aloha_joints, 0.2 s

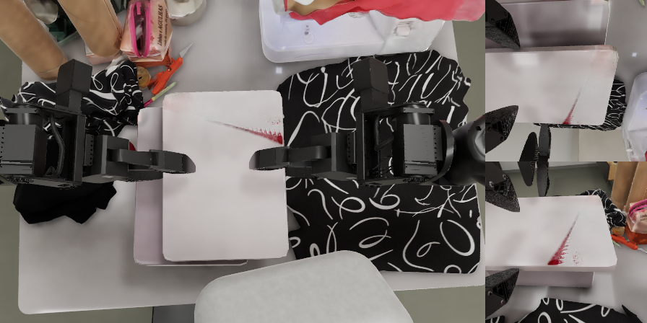R joints -58 -57 67 -123 -160 30 -48, 316 8 209, -2 69 -72, 2 -72 -69, 78. L joints -17 77 -22 -118 163 55 44, 304 151 210, 3 -70 -72, 3 -71 70, 77. Camera 156 42 1074, 19 1 -98, 4 -100 0
[-0.299, 1.340, -0.382, -2.053, 2.842, 0.952, 0.763, 0.84, -1.014, -0.990, 1.164, -2.144, -2.794, 0.523, -0.844, 0.84]

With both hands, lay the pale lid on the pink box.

[-0.187, 1.502, -0.311, -2.055, 2.781, 0.974, 0.544, 0.81, -0.968, -0.894, 1.141, -2.172, -2.767, 0.451, -0.884, 0.81]
